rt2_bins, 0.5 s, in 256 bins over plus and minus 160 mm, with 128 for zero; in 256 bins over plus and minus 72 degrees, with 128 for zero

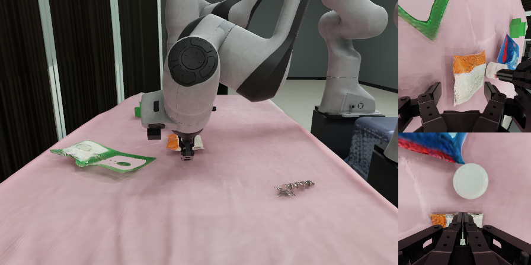R 568 115 65, -3 1 -100, -98 -18 3, 1. L 554 257 46, 14 -78 -61, 11 -60 79, 64. Camera 470 911 266, 7 -95 -30, -100 -8 0

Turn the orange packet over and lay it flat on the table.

0 129 132 121 128 128 128 255 128 128 128 128 128 128 63
